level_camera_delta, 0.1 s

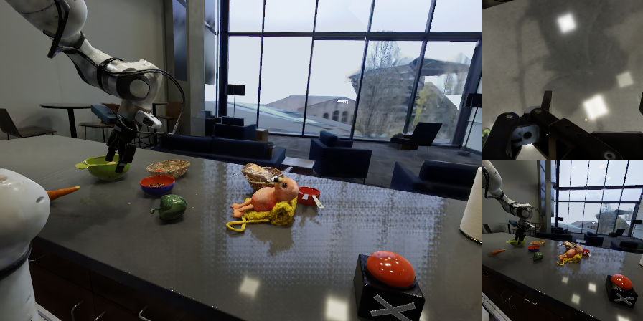R -404 247 768, -37 92 -12, -68 -18 71, 88. Camera 413, 1 26 96, 100 -4 0

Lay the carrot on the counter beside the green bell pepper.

R486501502500505498478
